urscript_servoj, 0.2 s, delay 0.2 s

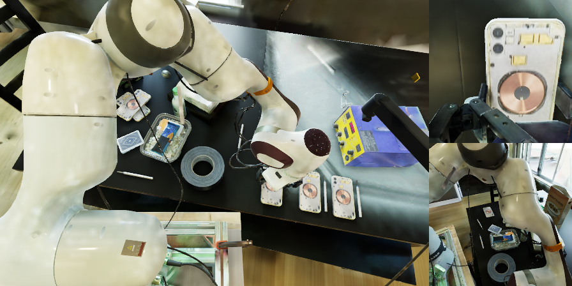R joints 0 58 -54 -128 80 134 78, 219 -425 16, 1 4 -100, -17 -98 -4, 76. Camera -10 -188 809, 44 -3 -90, 0 -100 4
servoj([-0.0078, 1.0195, -0.9428, -2.2367, 1.3977, 2.3380, 1.3534])
rq_move(37)

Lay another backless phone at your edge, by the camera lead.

servoj([-0.0277, 1.0626, -0.9364, -2.1938, 1.4217, 2.3586, 1.3541])
rq_move(153)
